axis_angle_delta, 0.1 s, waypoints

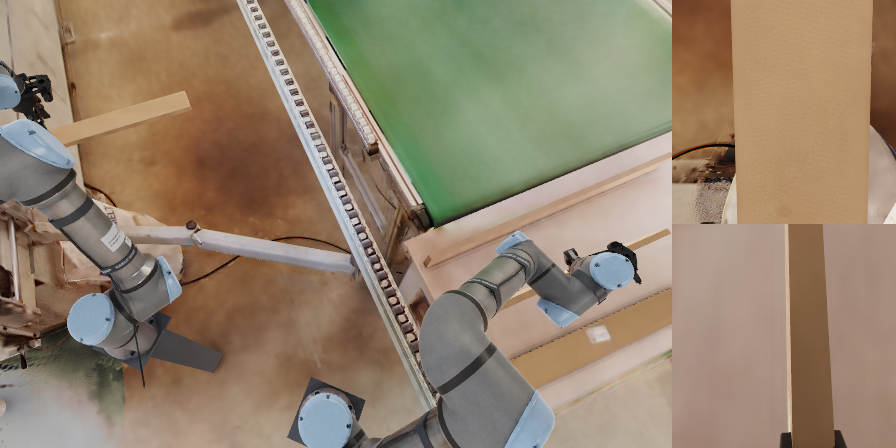R 597 -811 123, 36 -19 -91, -71 -69 -13, 19. L 448 824 168, -2 2 -100, -70 -71 0, 88. Camera 44 -314 1187, 38 15 -91, 37 -93 0

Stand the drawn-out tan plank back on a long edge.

right position: 4.2 4.0 -5.3; rotation: -0.74 0.67 0.01 10.0; gripper: 0.0
left position: 0.0 0.1 0.0; rotation: -0.78 -0.34 0.53 0.2
